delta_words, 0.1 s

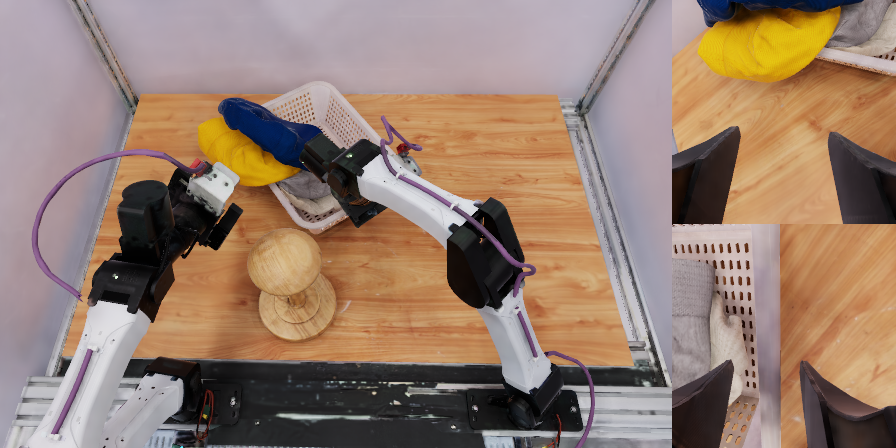R 30 855 551, 28 84 47, 52 29 -81, 50. L -225 710 466, 33 37 87, 79 40 -47, 66. Camera 951, -2 86 51, 100 2 0

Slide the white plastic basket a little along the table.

R right 2 down 10 away 2 tipaway 0 close 1 L right 0 close 1
